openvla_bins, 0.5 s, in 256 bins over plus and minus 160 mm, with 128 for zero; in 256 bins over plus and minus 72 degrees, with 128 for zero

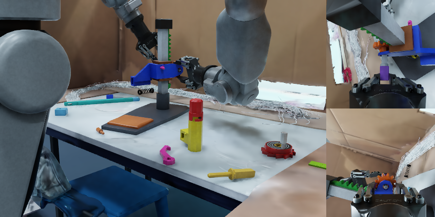R 45 -124 1075, -48 -22 85, 23 90 36, 48. L 6 -139 1144, 55 81 21, -76 59 -29, 20. Camera 272, 1 -97 -24

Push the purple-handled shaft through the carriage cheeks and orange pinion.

128 128 128 128 128 128 20 129 128 126 128 128 128 0
